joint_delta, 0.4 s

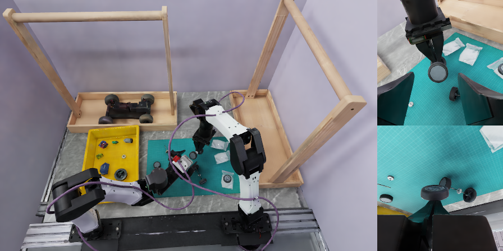R joints 23 116 97 -75 -4 57, 308 -127 95, -9 5 -99, -56 -83 1, 1. L joints -68 97 35 59 -23 10, 239 -77 157, 71 -70 -3, -69 -70 -20, 65. Camera -156 -49 972, 57 -3 -82, -5 -100 1

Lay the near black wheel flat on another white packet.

R500500500500500500499 L514561519541517501500
